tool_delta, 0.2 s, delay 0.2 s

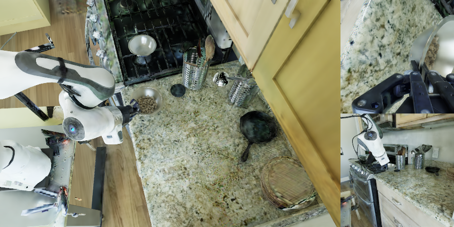R -131 832 422, 37 75 55, 54 -65 53, 7. Camera 945, 0 90 44, 100 -1 0

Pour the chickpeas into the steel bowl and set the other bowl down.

R561544510505509501493
